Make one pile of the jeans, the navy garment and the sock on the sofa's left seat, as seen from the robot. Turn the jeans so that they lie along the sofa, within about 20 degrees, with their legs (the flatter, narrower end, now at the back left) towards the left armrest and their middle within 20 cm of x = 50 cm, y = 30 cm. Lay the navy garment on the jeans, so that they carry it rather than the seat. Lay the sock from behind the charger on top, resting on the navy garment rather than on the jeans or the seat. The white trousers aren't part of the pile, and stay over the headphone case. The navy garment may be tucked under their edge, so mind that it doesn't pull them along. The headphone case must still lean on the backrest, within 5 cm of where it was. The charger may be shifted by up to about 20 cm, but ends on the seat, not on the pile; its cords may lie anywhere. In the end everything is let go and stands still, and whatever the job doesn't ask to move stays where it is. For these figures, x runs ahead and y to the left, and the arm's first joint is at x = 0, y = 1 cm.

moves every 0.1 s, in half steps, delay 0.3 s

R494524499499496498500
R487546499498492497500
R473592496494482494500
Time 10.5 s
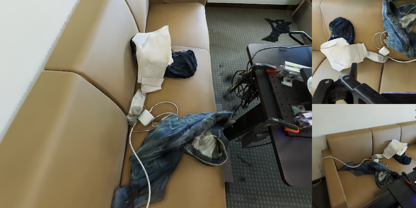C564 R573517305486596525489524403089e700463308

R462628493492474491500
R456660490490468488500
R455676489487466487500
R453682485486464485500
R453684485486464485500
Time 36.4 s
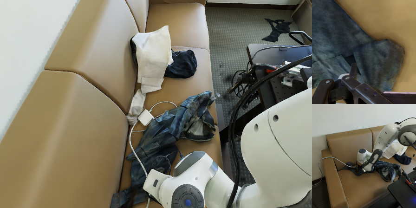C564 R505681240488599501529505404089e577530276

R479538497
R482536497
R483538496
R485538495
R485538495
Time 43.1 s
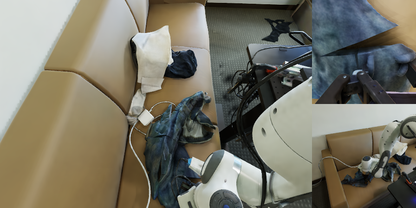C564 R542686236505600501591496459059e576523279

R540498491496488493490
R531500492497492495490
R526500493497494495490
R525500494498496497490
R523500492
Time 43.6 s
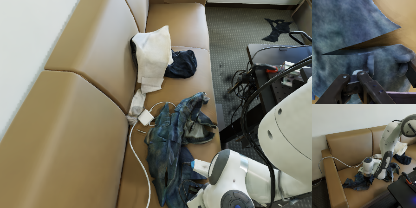C564 R548685235507600500596494472059e576521279

R522500493
R522498493
R520498494
R520498494
R519498493
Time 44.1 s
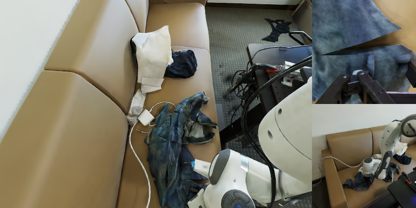C564 R549685235507600500596493473059e576521279

R519498493
R517498494500496496518
R517496494500496496518
R517496494500498496518
R516496495498498497515
R499496503
R490496506
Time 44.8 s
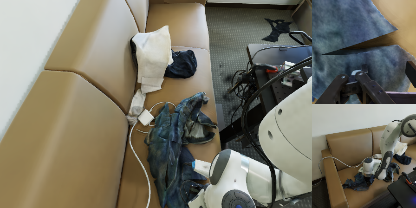C564 R550685235508600500596492474069e576521279

R490496506
R489496505
R490496504
R494496502
R497496499
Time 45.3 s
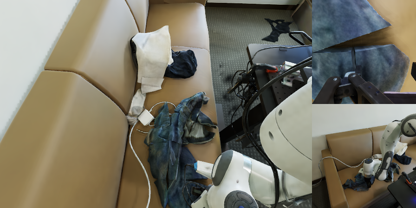C564 R552685234509600499596491475077e576521279

hold
hold
hold
R498486501502500499512
R496472500502500499512
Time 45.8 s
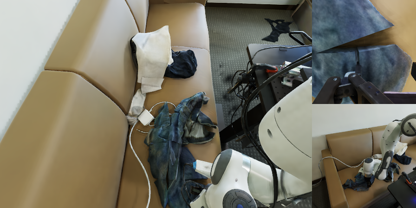C564 R551685234509600499596491475077e575521280

R489448502502500499512
R487426506
R481390522503504501500
R478360536503506501500
R476344570504516502500
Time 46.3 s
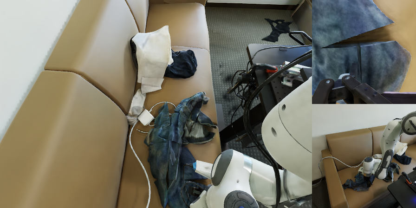C564 R550681233508600498596492475089e575517281

R477340598507526503500
R482352628507538503500
R487368643506546506500
R494392658506552506500
R496410664504554507500
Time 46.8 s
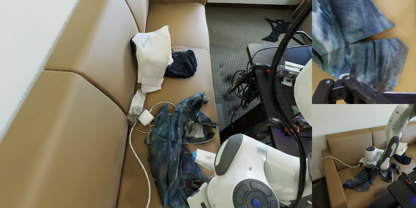C564 R543658242505600498595495469089e577497289

R498432668502554506500
R496450669499552506500
R497468670498552504500
R497482670498550504500
R497492670498548504500
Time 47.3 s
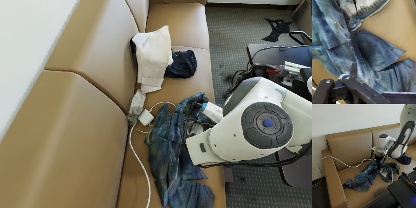C564 R541640273502600502583499444089e585477303

R495496670498546504500
R493498671498546504500
R489496673499544506500
R487496677500544504500
R488496678500542504500
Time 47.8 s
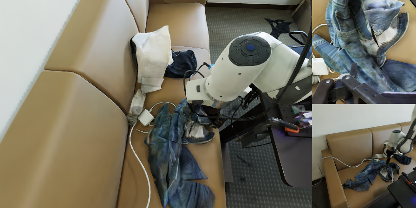C564 R544638307503600501563499422089e587472319

R488496678500542504500
R485498681500542504500
R479500682500542504500
R479504682499542503500
R478508680498542501500
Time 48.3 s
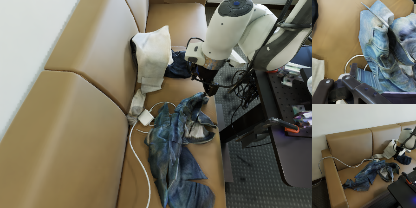C564 R546638337503600501542499409089e590472335

R475516680498542501500
R473528681498540501500
R472540679498540501500
R469564674497536502500
R466586669497532502500
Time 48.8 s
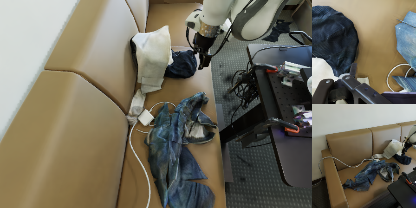C564 R548635372502600501517501401089e598472351

R460614645497522502500
R455636623497516502500
R455640593497508502500
R456634576497506502500
R461608558
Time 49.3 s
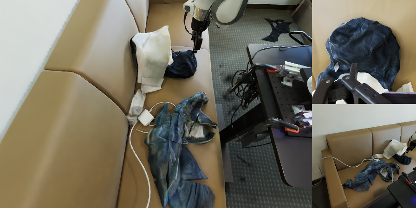C564 R549641404502600501496501400089e601482366

R465582549
R470552535
R476532525
R480520517
R483514514
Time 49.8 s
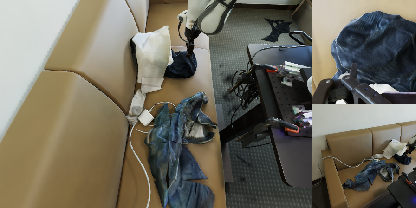C564 R546661416502600500493500400089e598503375

R485514510
R485516510
R485516507
R489514505
R492510503
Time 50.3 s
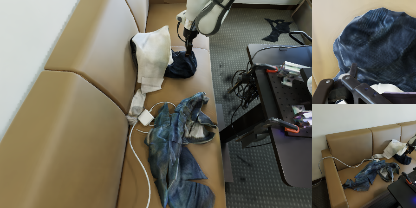C564 R544663418502600500492500400089e597506376

R497506502
R500500500
R502496499
R502494499
R502494499
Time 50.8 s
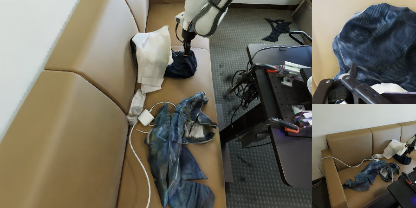C564 R542666419501600499492500400089e597509376

R502494499
R502494499
R502494499
R502494499
R502494499
R502494499
R503494498
R503496498
R504498495
R504498495
R504500495
R502500496
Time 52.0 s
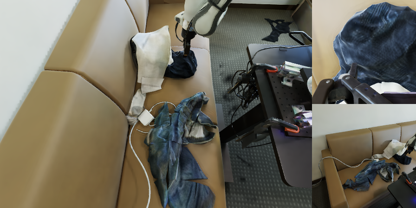C564 R542665419501600500492500400089e597509376

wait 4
R498514501501504502500
R498528501501508502500
R498554501501512502500
R498580504504516502500
R494594509504514502500
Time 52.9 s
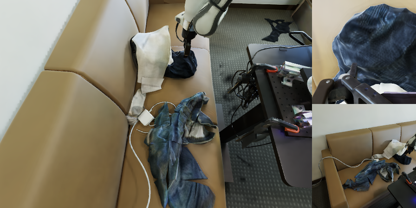C564 R543665419501600499491499400089e597509376

R490600514507512503500
R486592519507508503500
R484582520507506503500
R483568522507506503500
R482560521508504502500
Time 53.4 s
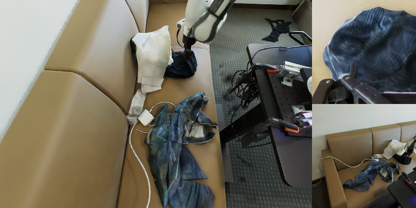C564 R545674416501600497486497401089e596515377

R484548520508504502500
R487542518507504500500
R489540516506504501500
R488538515506504501500
R488538515506504501500
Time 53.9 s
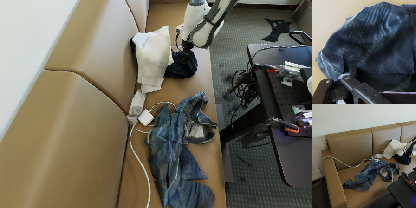C564 R544681417501600498486498401089e595522377

R488538515506504501500
R488536515506504501500
R488536515506504501500
R488536515506504501460
R488536515506504501460
R490536514506504501460
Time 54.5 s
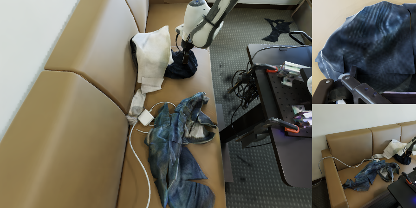C564 R544681417501600498486498401089e595522377

R492540505504504500460
R492542495503504501460
R493542497503504501460
R493542497503504501460
R492540498503504501460
